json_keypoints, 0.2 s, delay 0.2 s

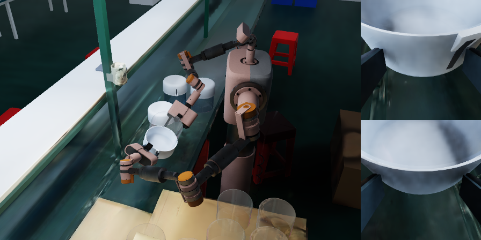R 381 97 232, 49 59 -64, 87 -36 34, 70. L 452 268 225, -16 -87 -48, -87 35 -34, 70. Camera 108 1615 1360, 12 -82 -56, -99 -14 0
{"right": {"points": [321.5, 25.9, 308.4, 341.6, 112.6, 216.1, 419.9, 80.5, 246.9]}, "left": {"points": [470.5, 371.6, 282.6, 412.7, 283.2, 210.1, 491.0, 252.3, 240.8]}}

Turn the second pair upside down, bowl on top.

{"right": {"points": [304.1, 31.4, 320.1, 345.8, 115.0, 233.5, 411.6, 88.5, 282.2]}, "left": {"points": [458.2, 376.3, 294.5, 412.9, 278.0, 227.1, 479.0, 252.0, 275.3]}}
